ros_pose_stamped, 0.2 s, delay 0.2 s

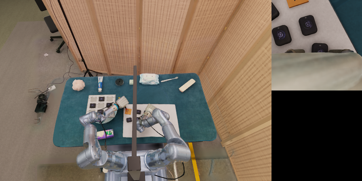R 430 -110 33, 22 43 -88, 88 -47 -1, 52, tips -21 89 125, -35 131 145, -32 80 87, -47 77 77, -62 78 66. L 505 97 45, 22 1 -98, 54 -84 11, 12, tips -2 96 110, 17 114 139, 24 77 98, 36 78 78, 52 78 69. Camera -129 -8 1287, 53 -1 -85, -3 -100 -1
right_pose: {position: {x: 0.4298, y: -0.1097, z: 0.0328}, orientation: {x: -0.831, y: -0.499, z: -0.209, w: 0.131}}
right_gripper: {position: 0.0524}
right_thumb: {thumb_x: -0.0209, thumb_y: 0.0895, thumb_z: 0.1249}
right_index: {index_x: -0.0353, index_y: 0.1307, index_z: 0.1451}
right_middle: {middle_x: -0.0321, middle_y: 0.0801, middle_z: 0.0873}
right_ring: {ring_x: -0.0468, ring_y: 0.0771, ring_z: 0.0771}
right_little: {little_x: -0.0617, little_y: 0.0780, little_z: 0.0665}
left_pose: {position: {x: 0.5049, y: 0.0968, z: 0.0449}, orientation: {x: 0.952, y: 0.284, z: 0.109, w: 0.025}}
left_gripper: {position: 0.0123}
left_thumb: {thumb_x: -0.0021, thumb_y: 0.0960, thumb_z: 0.1104}
left_index: {index_x: 0.0174, index_y: 0.1139, index_z: 0.1392}
left_middle: {middle_x: 0.0243, middle_y: 0.0768, middle_z: 0.0981}
left_ring: {ring_x: 0.0362, ring_y: 0.0777, ring_z: 0.0784}
left_little: {little_x: 0.0520, little_y: 0.0779, little_z: 0.0695}

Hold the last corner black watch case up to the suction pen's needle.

right_pose: {position: {x: 0.4122, y: -0.1121, z: 0.0415}, orientation: {x: -0.752, y: -0.614, z: -0.186, w: 0.154}}
right_gripper: {position: 0.0606}
right_thumb: {thumb_x: -0.0208, thumb_y: 0.0898, thumb_z: 0.1245}
right_index: {index_x: -0.0353, index_y: 0.1302, index_z: 0.1450}
left_pose: {position: {x: 0.5049, y: 0.0967, z: 0.0449}, orientation: {x: 0.952, y: 0.284, z: 0.109, w: 0.025}}
left_gripper: {position: 0.0000}
left_thumb: {thumb_x: -0.0020, thumb_y: 0.0959, thumb_z: 0.1106}
left_index: {index_x: 0.0174, index_y: 0.1131, index_z: 0.1389}
